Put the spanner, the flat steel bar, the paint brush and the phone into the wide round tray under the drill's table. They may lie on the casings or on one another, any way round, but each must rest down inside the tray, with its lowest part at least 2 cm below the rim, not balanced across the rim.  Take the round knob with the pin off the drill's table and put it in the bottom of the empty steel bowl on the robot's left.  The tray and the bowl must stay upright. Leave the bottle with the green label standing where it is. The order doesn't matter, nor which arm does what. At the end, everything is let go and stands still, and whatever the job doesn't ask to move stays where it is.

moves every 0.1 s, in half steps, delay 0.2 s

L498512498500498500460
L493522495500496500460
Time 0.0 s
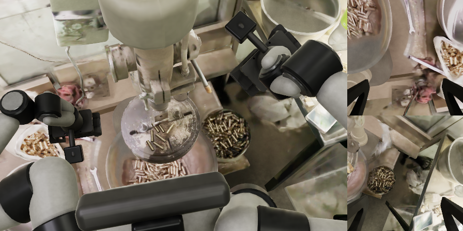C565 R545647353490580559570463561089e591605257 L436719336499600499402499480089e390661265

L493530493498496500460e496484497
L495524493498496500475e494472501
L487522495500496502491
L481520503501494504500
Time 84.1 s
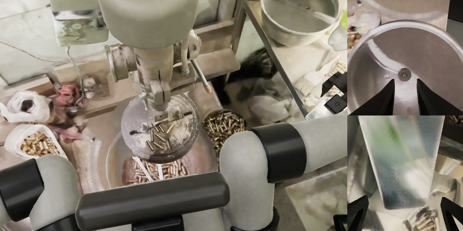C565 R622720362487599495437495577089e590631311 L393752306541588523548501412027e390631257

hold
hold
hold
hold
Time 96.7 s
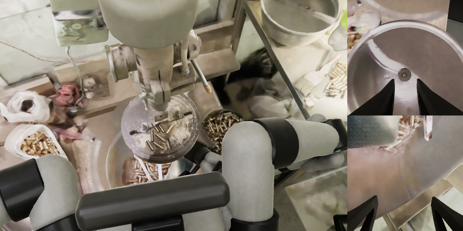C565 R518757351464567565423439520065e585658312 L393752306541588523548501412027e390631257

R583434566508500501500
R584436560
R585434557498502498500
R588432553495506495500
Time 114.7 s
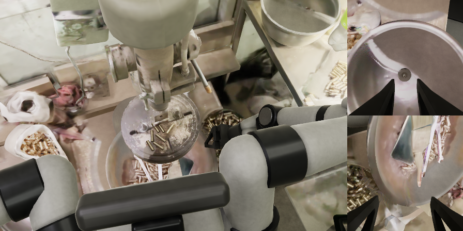C565 R533743338447585500416447490063e590630307 L393752306541588523548501412027e390631257

done
